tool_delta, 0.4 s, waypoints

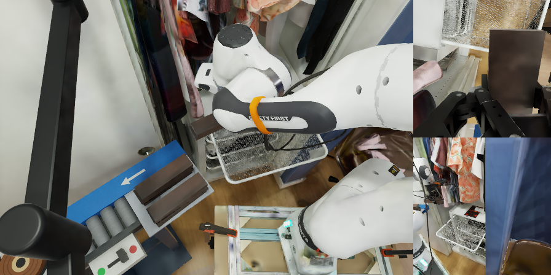R 64 732 444, 2 100 6, 46 4 -89, 46. Camera 968, 0 89 45, 100 0 0

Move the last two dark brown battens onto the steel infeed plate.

R330549453500495487460
